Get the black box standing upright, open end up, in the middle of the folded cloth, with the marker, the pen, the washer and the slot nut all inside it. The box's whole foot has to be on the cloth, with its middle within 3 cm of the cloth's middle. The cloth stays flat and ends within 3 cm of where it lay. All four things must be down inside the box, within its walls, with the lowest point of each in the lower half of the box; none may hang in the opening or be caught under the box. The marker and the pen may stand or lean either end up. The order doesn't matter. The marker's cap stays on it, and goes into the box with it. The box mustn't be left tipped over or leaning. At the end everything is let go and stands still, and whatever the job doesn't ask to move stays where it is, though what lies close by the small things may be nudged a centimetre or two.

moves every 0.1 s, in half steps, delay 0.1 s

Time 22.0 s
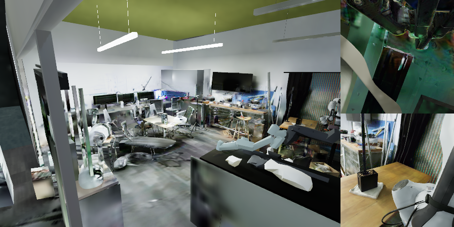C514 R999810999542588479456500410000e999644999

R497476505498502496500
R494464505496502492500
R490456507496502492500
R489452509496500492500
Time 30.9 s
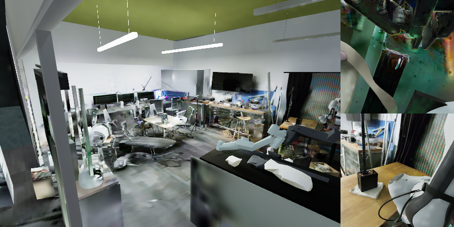C514 R999803999546586477456499410010e999642999

R504502501
R504504501
R506504499
R504504498
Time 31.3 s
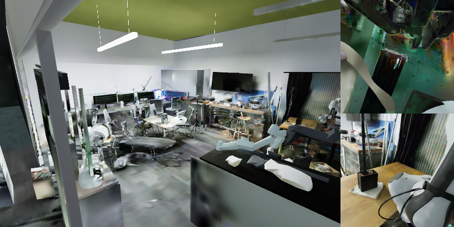C514 R999803999546586477457499410010e999642999

R504504498
R504504498
R501504498
R501504498
R498504499
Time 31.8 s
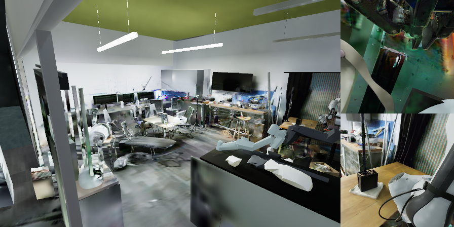C514 R999803999546586477457499410010e999642999

R498504499
R497504500
R497502500
R494502501
R494502501
R494502501
R487480505
R481456509
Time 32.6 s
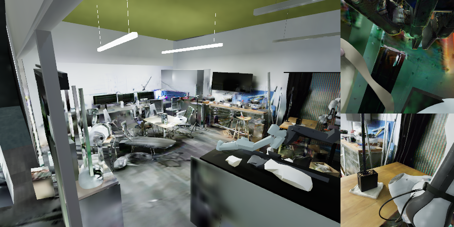C514 R999803999546586477457499410010e999642999

R464418526
R450384543502502501490
R430364570507510507490
R420358588511516513490
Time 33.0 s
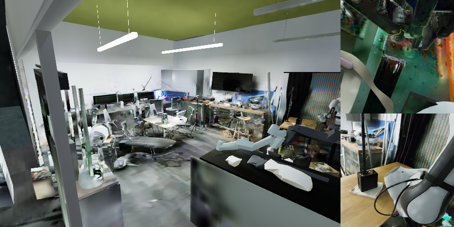C514 R999793999546586477456499410010e999641999

R415362602514518515490
R415370604514520515490
R413382608513520512490
R410390608512520511490
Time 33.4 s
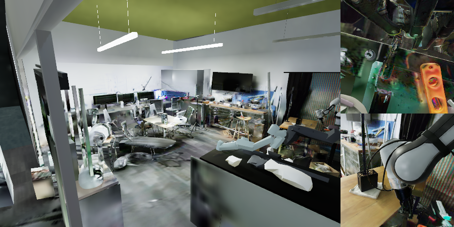C514 R999775999534592480449501414010e999640999

R406402610513520509490
R400412613511520508490
R394426614509520509490
R389438617509522509490
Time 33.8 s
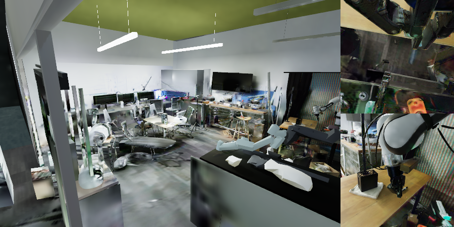C514 R999762999524596485441503420010e999640999

R384452621509522509490
R382462624509522509490
R376472625509520509490
R369478628509520511490
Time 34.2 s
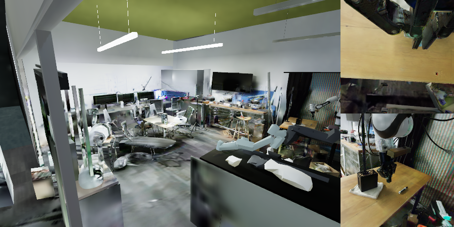C514 R999755999516598489432503427010e999641999

R364484631511520513490
R361488632511520513490
R360494634512520514490
R358498632513522517490
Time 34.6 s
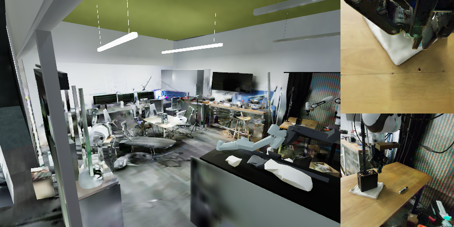C514 R999753999508600494425502434010e999646999

R367516621511518515490
R378530609508516513490
R405544575504510508490
R429550548502506504490
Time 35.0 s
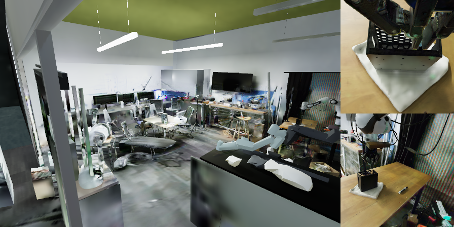C514 R999757999501600499420500440010e999653999

R450534521
R464512506
R472492497
R476482493
